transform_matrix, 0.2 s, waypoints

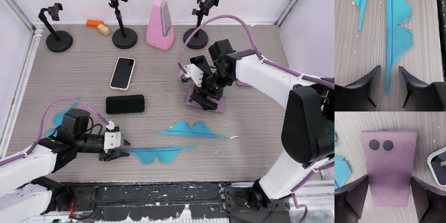R 343 -166 44, 6 37 -93, 97 -24 -3, 72. L 156 117 36, 4 -87 -49, -100 -5 2, 32. Camera 15 -13 709, 38 -1 -92, 0 -100 1
right matrix: 0.232 0.971 0.061 0.343 0.898 -0.238 0.370 -0.166 0.374 -0.031 -0.927 0.044; gripper: 0.072
left matrix: 0.044 -0.998 0.037 0.156 -0.487 -0.054 -0.872 0.117 0.872 0.020 -0.488 0.036; gripper: 0.032

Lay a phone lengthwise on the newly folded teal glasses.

right matrix: 0.190 0.979 0.075 0.349 0.891 -0.204 0.405 -0.158 0.412 -0.010 -0.911 0.054; gripper: 0.060
left matrix: 0.047 -0.998 0.039 0.156 -0.489 -0.057 -0.871 0.117 0.871 0.022 -0.490 0.036
